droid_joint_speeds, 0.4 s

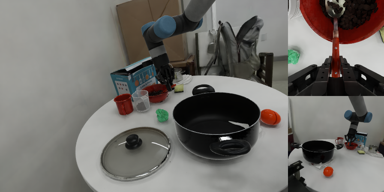R joints -202 -36 71 -109 -93 -26, 689 -153 89, -27 6 -96, 5 -100 -7, 15. Camera 206 454 405, 69 -61 -40, -71 -67 -21

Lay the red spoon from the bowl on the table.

[-0.23, 0.00, -0.09, 0.42, 0.55, -0.01, 1.00]
